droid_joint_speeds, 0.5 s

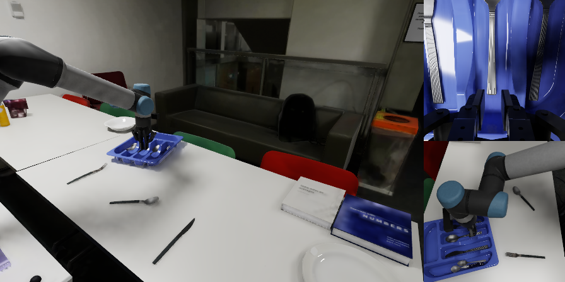R joints -186 -48 77 -113 -92 -23, 717 52 84, -9 -2 -100, 29 -96 -1, 17. Camera 10 -835 616, 75 51 -41, 57 -82 3

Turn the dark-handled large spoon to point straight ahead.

[-0.34, -0.28, 0.53, -0.32, 0.02, 0.43, 0.80]
